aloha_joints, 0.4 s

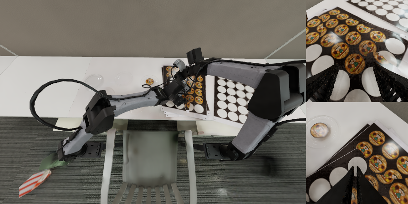R joints 22 124 91 -25 -14 -20, 479 -160 62, 40 42 -82, 72 -70 0, 9. L joints -60 147 120 -14 -1 0, 332 -183 45, 37 -65 -66, -87 -49 0, 79. Camera 53 2 562, 40 0 -91, 1 -100 0
[-1.052, 2.570, 2.091, -0.236, -0.009, 0.003, 0.85, 0.393, 2.156, 1.590, -0.430, -0.240, -0.343, 0.10]

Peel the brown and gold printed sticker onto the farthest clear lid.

[-1.046, 2.599, 2.108, -0.222, -0.002, 0.007, 0.85, 0.393, 2.182, 1.563, -0.382, -0.238, -0.341, 0.10]
